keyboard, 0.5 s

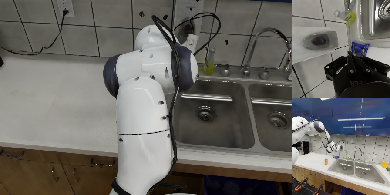R 123 772 1031, 19 63 75, -19 77 -61, 0. Camera 1177, 0 72 69, 100 0 0

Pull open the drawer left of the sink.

> a109 f6 s80 k14 q10 l18
